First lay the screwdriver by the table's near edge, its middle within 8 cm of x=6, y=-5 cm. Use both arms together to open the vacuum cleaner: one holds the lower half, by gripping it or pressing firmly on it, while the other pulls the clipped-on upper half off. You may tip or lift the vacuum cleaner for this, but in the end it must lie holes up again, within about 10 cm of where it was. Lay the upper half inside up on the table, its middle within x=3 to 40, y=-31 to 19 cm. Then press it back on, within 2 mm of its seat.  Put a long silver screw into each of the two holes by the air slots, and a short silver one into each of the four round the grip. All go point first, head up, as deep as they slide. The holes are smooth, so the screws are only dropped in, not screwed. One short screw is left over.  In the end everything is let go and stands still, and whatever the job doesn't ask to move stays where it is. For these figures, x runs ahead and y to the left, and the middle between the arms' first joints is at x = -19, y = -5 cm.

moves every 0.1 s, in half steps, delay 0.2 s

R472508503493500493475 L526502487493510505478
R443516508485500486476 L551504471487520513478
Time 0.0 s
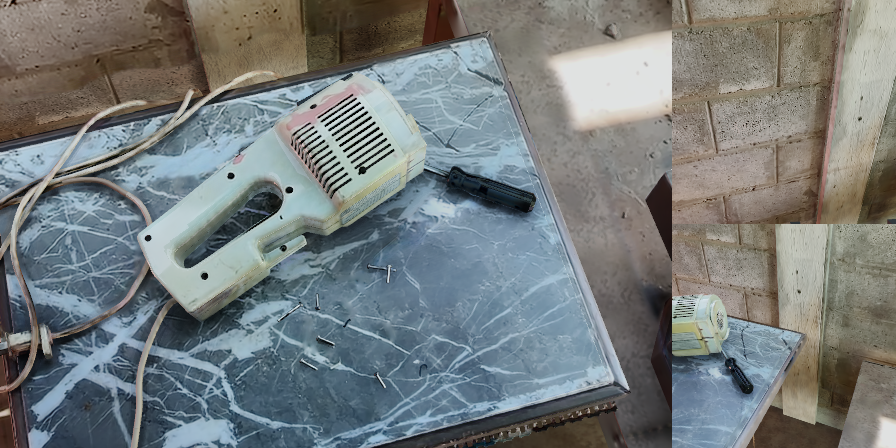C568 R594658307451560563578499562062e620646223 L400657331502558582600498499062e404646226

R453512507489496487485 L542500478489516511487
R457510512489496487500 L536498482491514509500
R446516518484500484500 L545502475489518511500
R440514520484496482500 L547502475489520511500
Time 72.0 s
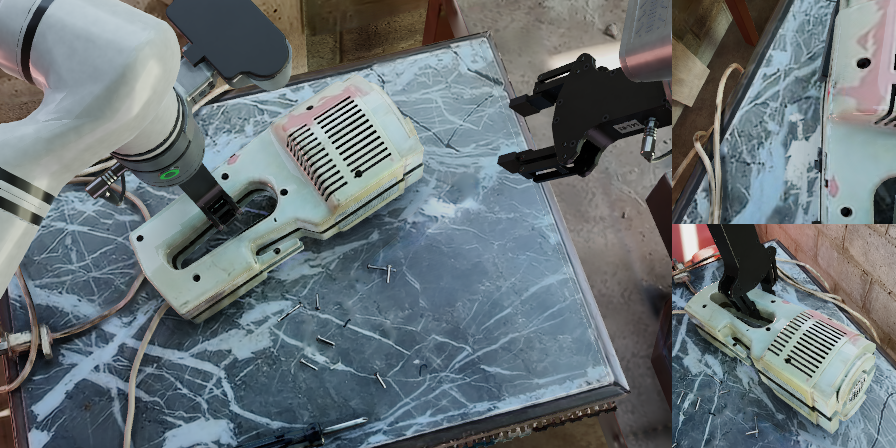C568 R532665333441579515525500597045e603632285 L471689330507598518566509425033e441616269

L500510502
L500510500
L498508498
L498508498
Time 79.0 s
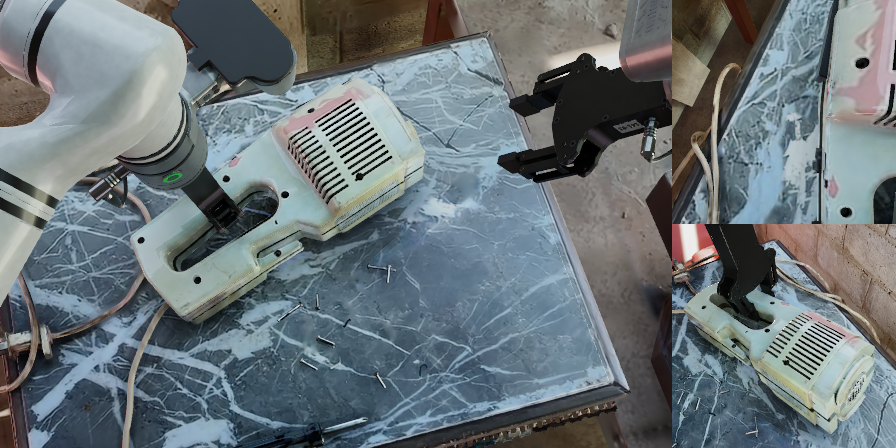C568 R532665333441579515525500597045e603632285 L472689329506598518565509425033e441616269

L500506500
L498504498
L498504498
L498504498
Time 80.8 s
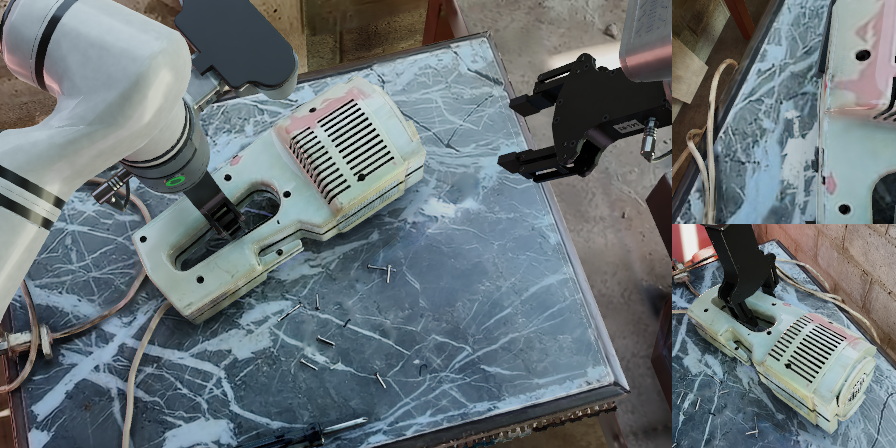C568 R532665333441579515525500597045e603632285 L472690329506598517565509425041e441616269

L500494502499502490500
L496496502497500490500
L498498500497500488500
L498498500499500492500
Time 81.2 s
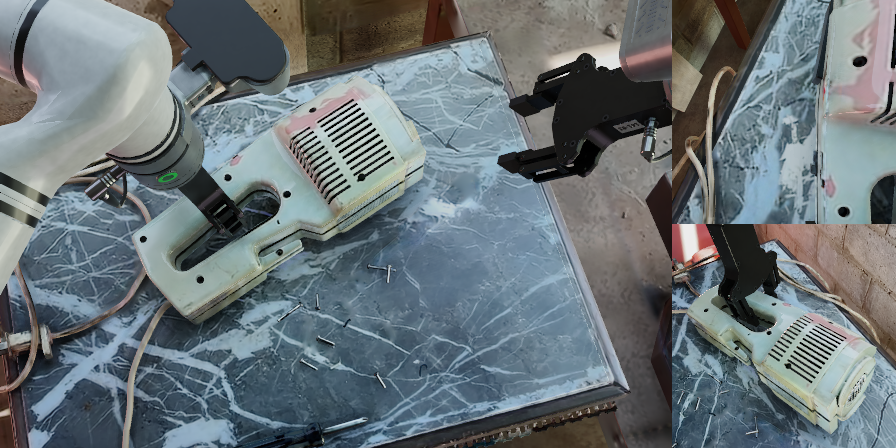C568 R532665333441579515525500597045e603632285 L472689329511598516564505424041e440616269

L496500500
hold
hold
hold
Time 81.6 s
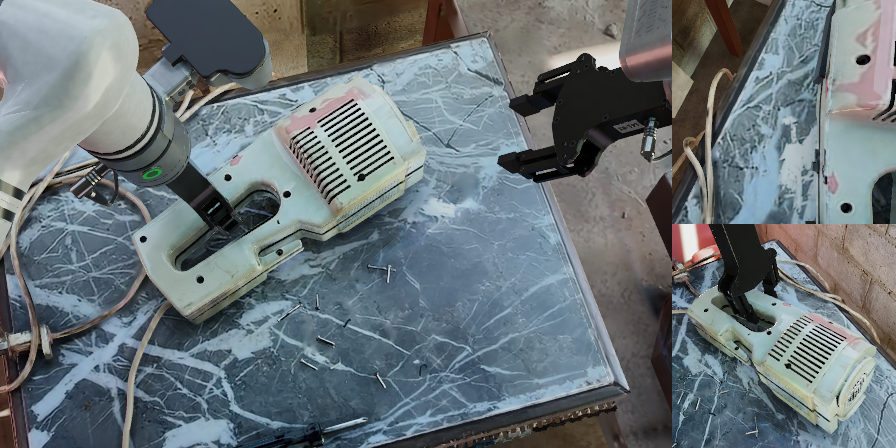C568 R532665333441579515525500597045e603632285 L472689329514598516565503424041e439616269

L500494500
L500488500500500502500
L500490498
L500494500
L498498500500500500474
L498500500500500500474
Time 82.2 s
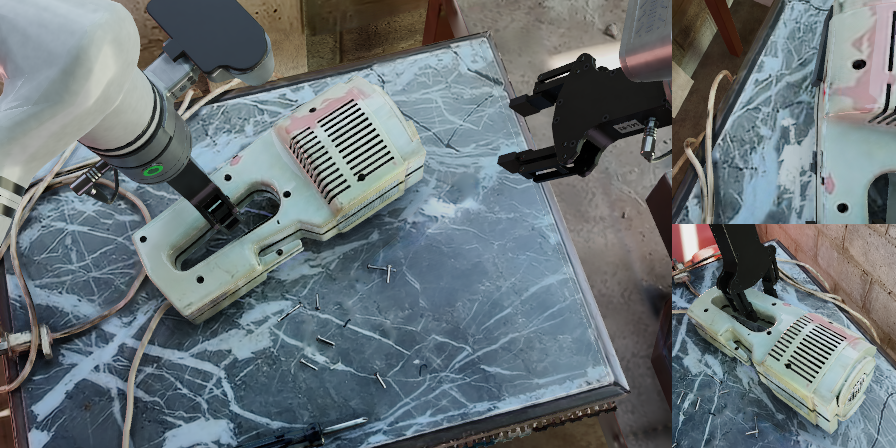C568 R532665333441579515525500597045e603632285 L472688329514598516565503424041e439616269

L500500500500500500482
L500500500500500500482
L500500500500500500482
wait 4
L500502498
L500504498496502500490
L500506498
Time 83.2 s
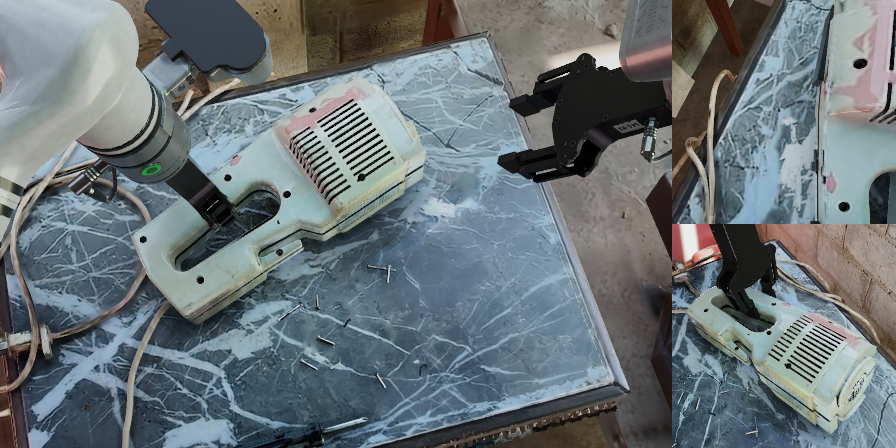C568 R532665333441579515525500597045e603632285 L472688329514598516565503424034e440616269

L500506496496500498490
L500508496
L500508496
L502508496
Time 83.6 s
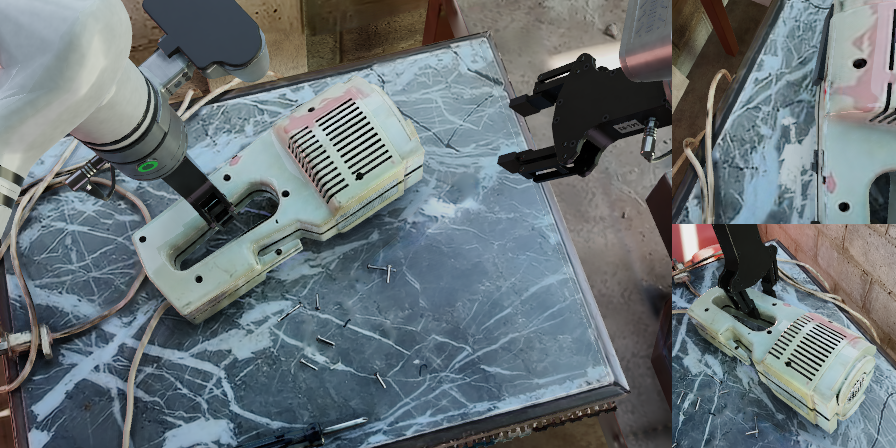C568 R532665333441579515525500597045e603632285 L471688330515598514564501423034e441615269

L502508496
L502508496
L500506498
L500504498
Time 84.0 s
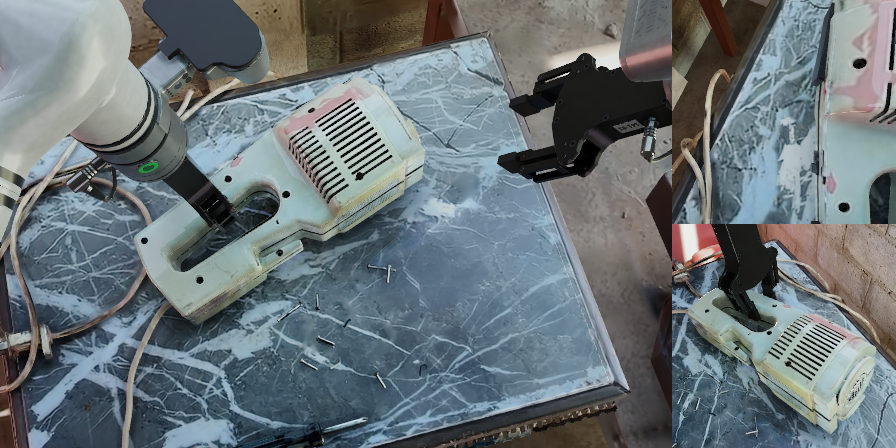C568 R532665333441579515525500597045e603632285 L472689329515598514564501423034e441616269

L500504496
L500504496
L500502496
hold
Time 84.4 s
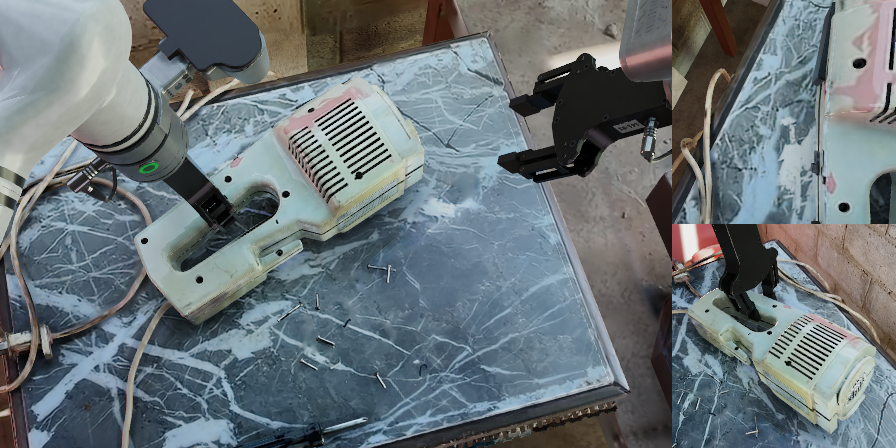C568 R532665333441579515525500597045e603632285 L472689330515598514564501423033e441616269

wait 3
L498502498500500504490
L498502496499500508490
L500502498501500508490
L500502498
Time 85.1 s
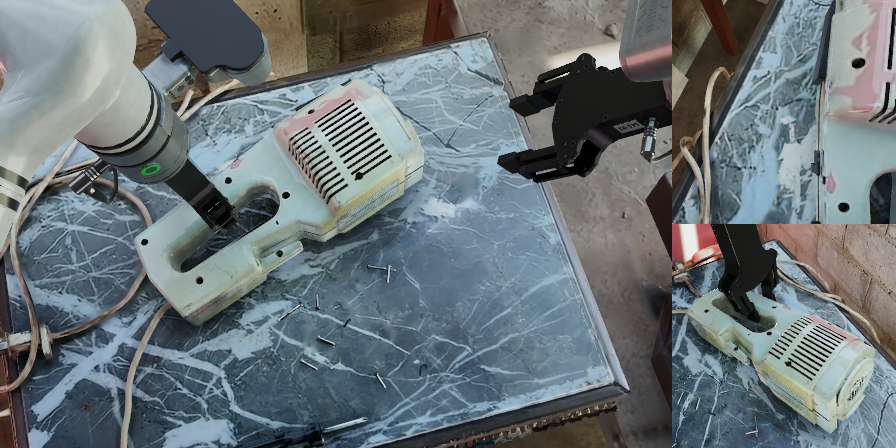C568 R532665333441579515525500597045e603632285 L472689329513598514564502424033e441616269

hold
L500502500498500502490
hold
hold
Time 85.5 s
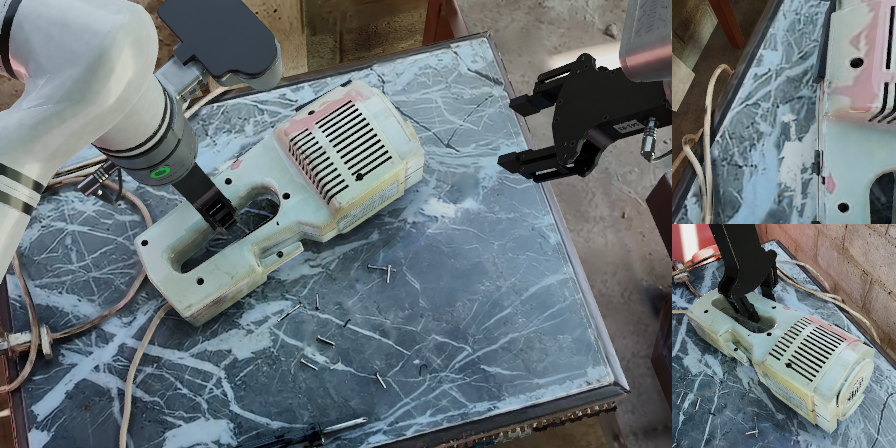C568 R532665333441579515525500597045e603632285 L471690329511598514564504423033e442616269

hold
hold
L502494498
L502488498
L502488500
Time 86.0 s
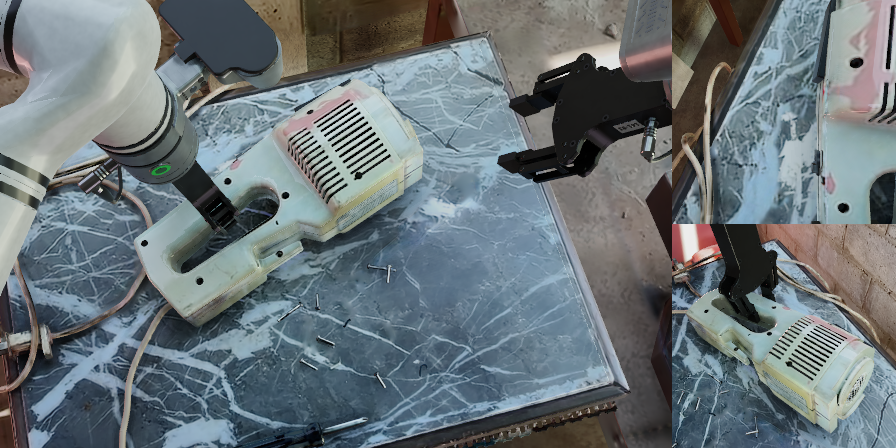C568 R532665333441579515525500597045e603632285 L471690329511598514564504424033e443615270

L502490504
L501492508
L501492508
L501492508
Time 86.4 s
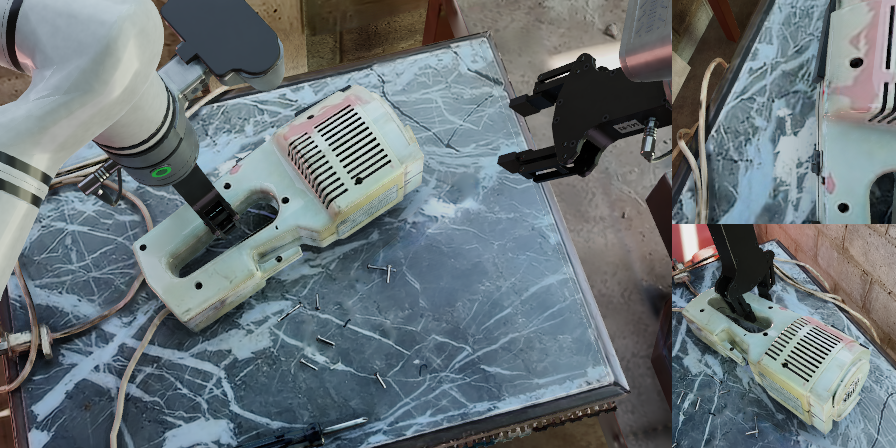C568 R532665333441579515525500597045e603632285 L471689328510599512564503423033e443615270

L501492508
L501492508
L501494506
L502498504
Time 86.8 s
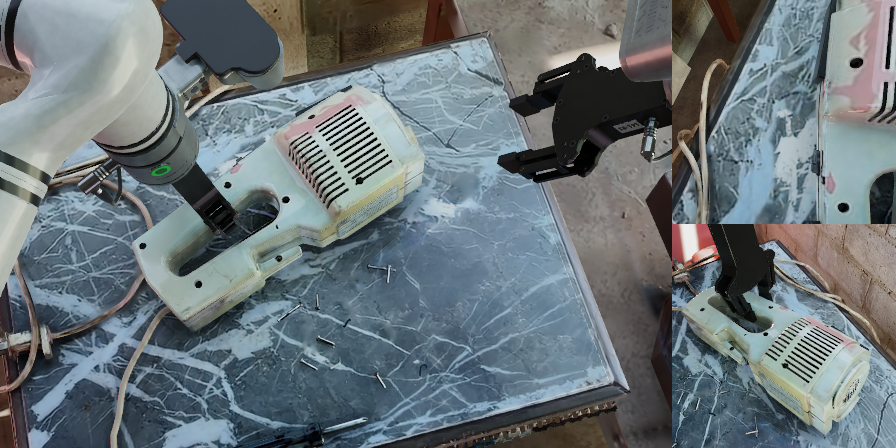C568 R532665333441579515525500597045e603632285 L472689328510599513564503423033e443615270

hold
hold
hold
hold
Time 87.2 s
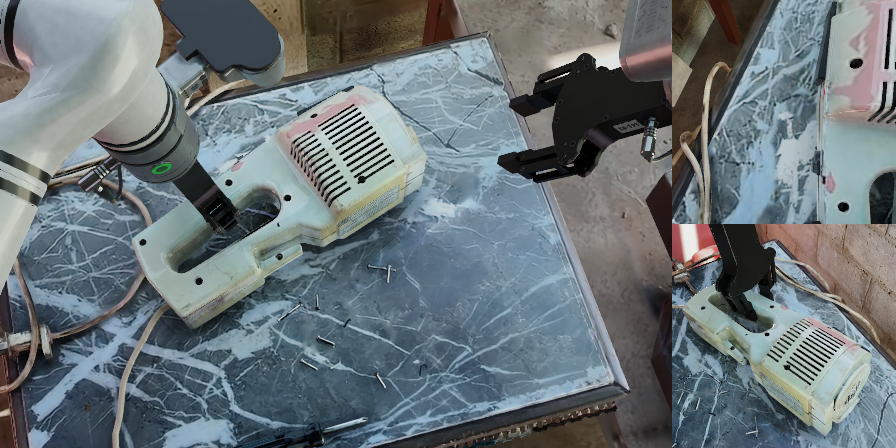C568 R532665333441579515525500597045e603632285 L472688328510599513564503423033e443615270

L493500509502498500490
L488498519504494498490
L483498524506492499490
L482498522506492501490
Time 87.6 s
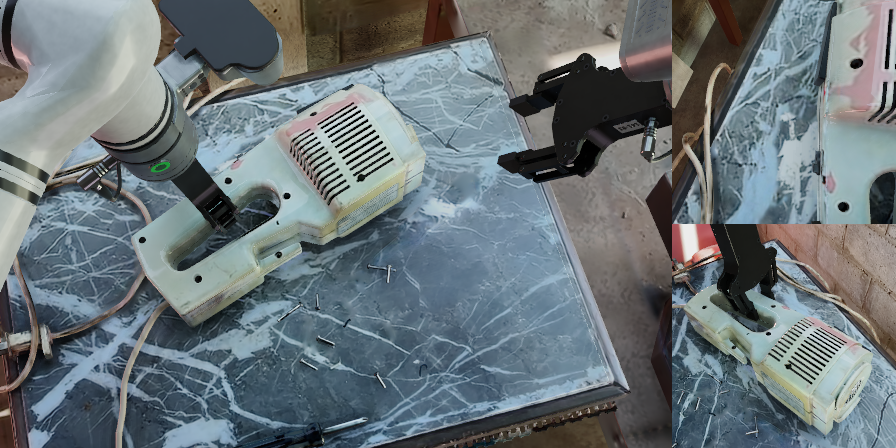C568 R532665333441579515525500597045e603632285 L471688330511598514565504424033e443614270

L484498514502494500490
L487498513502496500490
L489498513504496500490
L488498515504496500490
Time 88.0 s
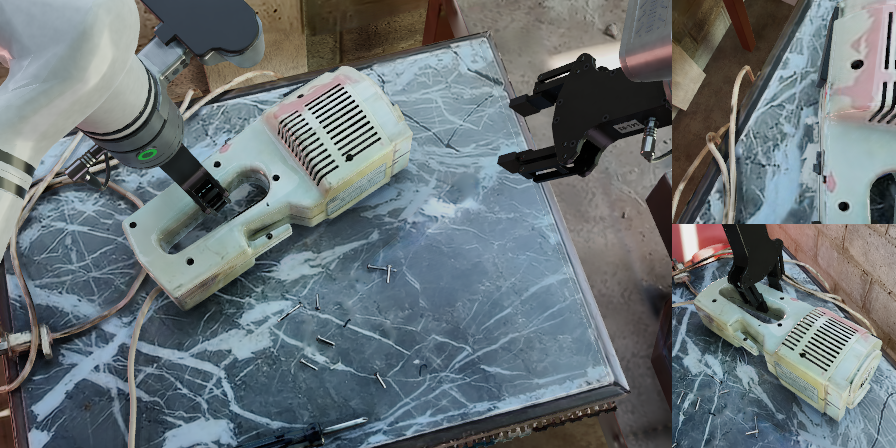C568 R532665333441579515525500597045e603632285 L469688333511598517568505427033e443614270

L489498513
L491504509
L495510506
L498510504
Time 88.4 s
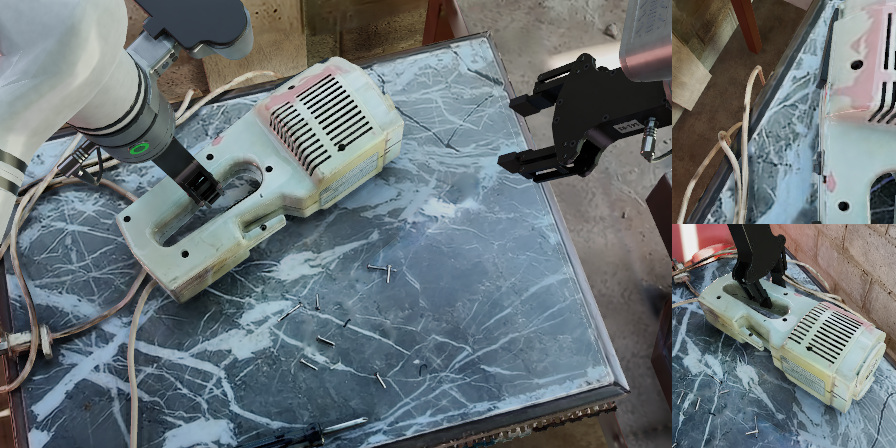C568 R532665333441579515525500597045e603632285 L468688335511598518569505428033e443614270

L498508504
L498506502
L498504502502498500514
L500504502502498500510
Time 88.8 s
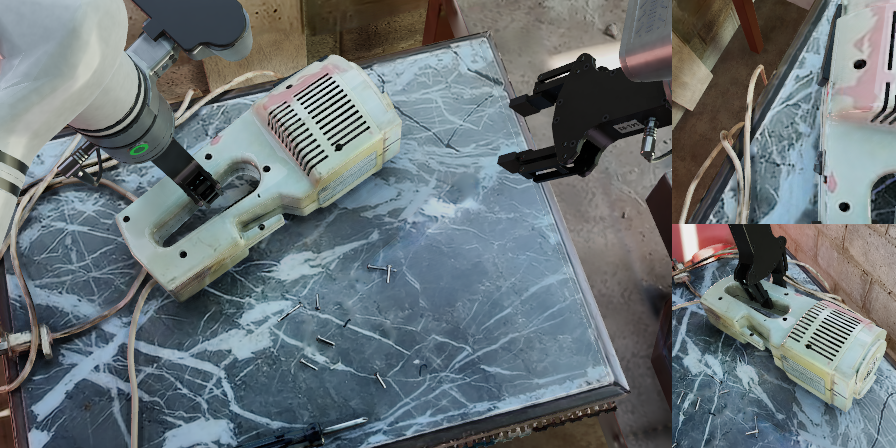C568 R532665333441579515525500597045e603632285 L467689335511598519570506428033e443615269

L498502500500500500507
L497502494
L500502496
hold
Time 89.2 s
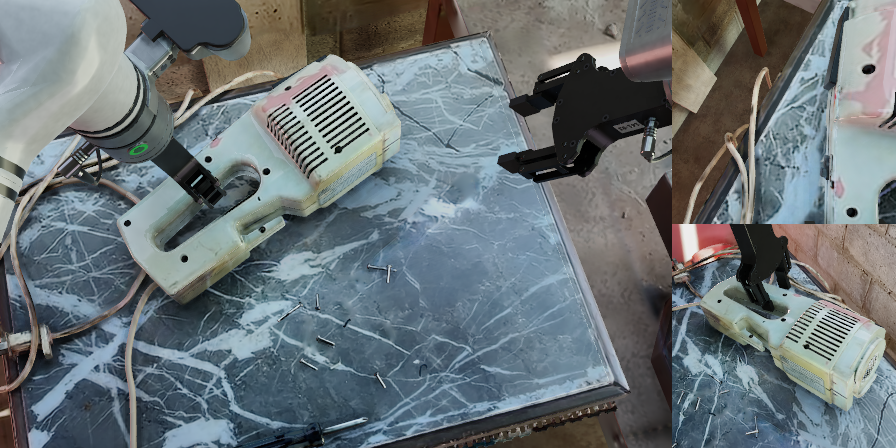C568 R532665333441579515525500597045e603632285 L467689335511597520570506429042e442615269

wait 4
L497466494
L493432487
L509432473498504504500
L525452456491506509500
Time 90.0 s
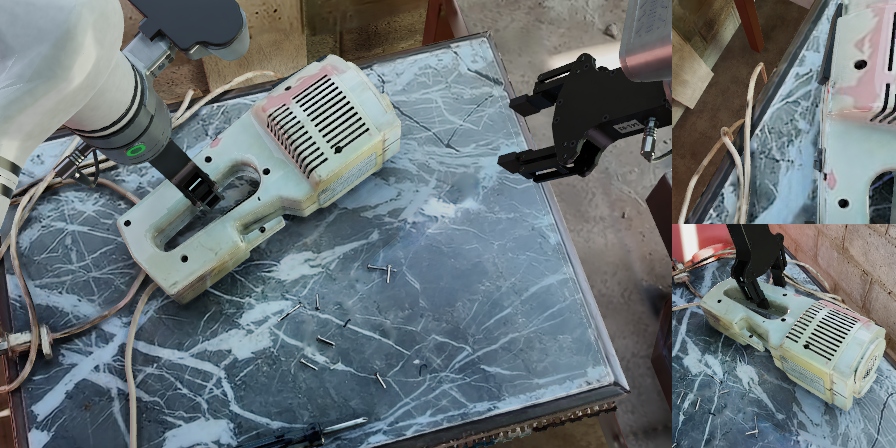C568 R532665333441579515525500597045e603632285 L467683334511598519570506429042e442613269

L526472466491508507500
L530496465494506503500
L533518449493504505500
L538526440491506505500
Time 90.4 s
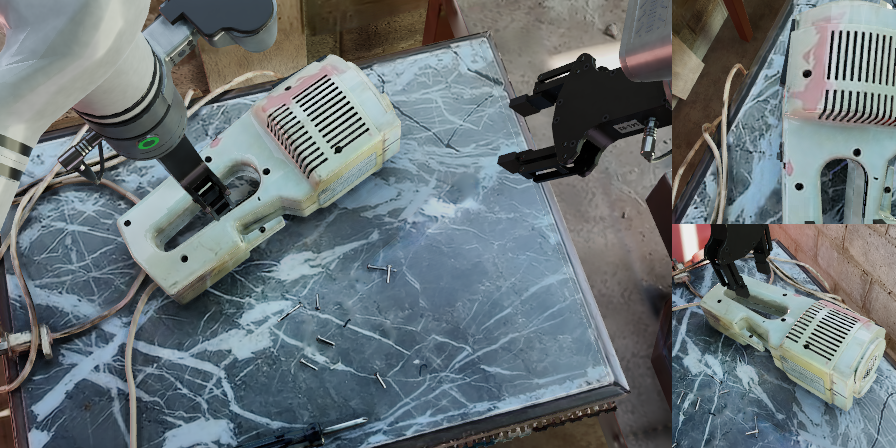C568 R532665333441579515525500597045e603632285 L472677326507599513568505427042e444609269

L522518464494506503500
L520522466494506503470
L527530457493504505470
L531534451491506505482
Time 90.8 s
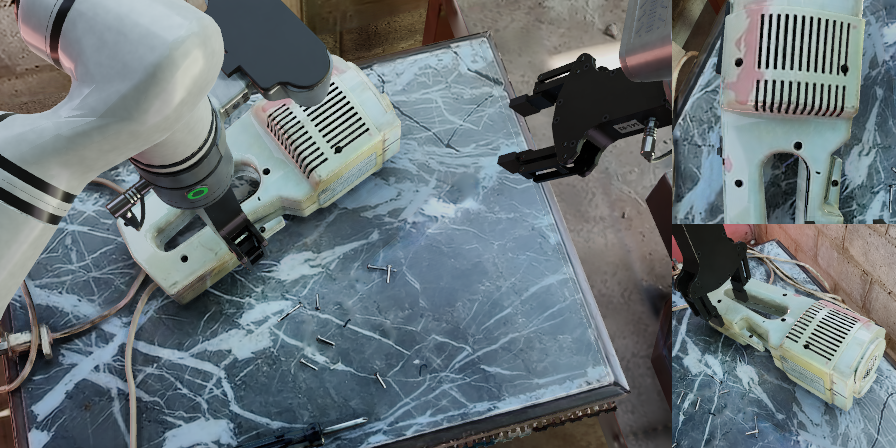C568 R532665333441579515525500597045e603632285 L477681317504600508566504425031e444612270

L524524464494504503500
L514526477496504502500
L510530483496504502500
L507528487
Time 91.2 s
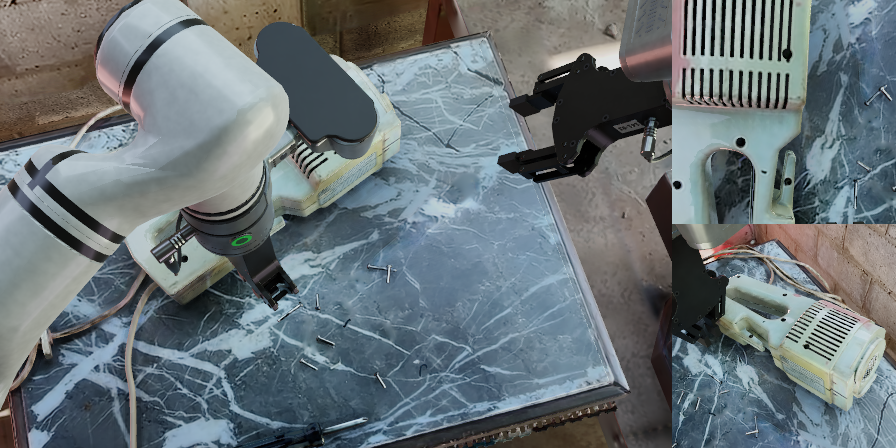C568 R532665333441579515525500597045e603632285 L482687309502600504563502422013e445615270

L507522491498502502500
L505518492
L505514494498500502500
L505514494
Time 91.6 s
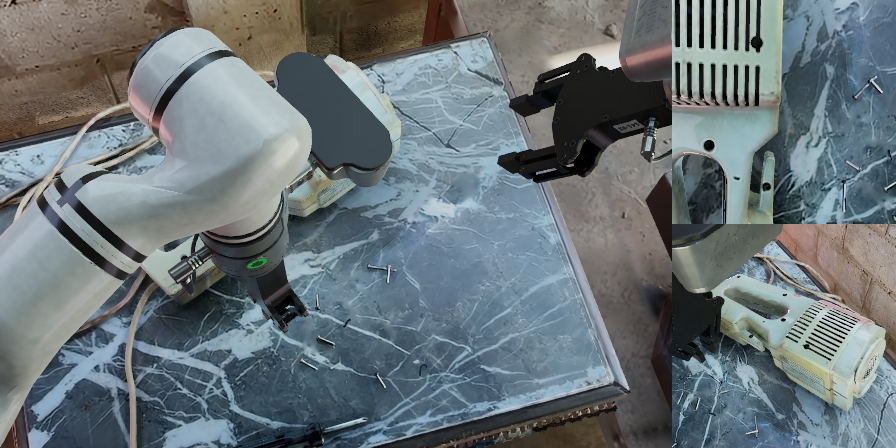C568 R532665333441579515525500597045e603632285 L484692307501600502562501422013e446618270

L504514496498502502500
L505514494
L502510496
L502504500
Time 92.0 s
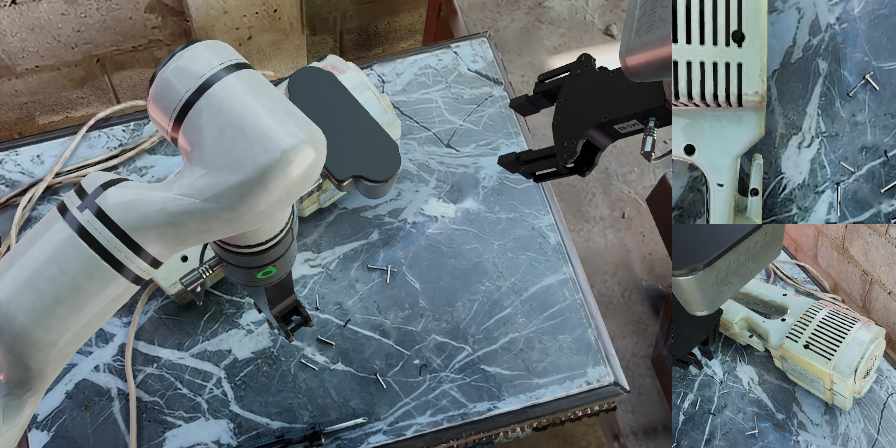C568 R532665333441579515525500597045e603632285 L484694306499600500561501421013e447619270

hold
hold
hold
hold
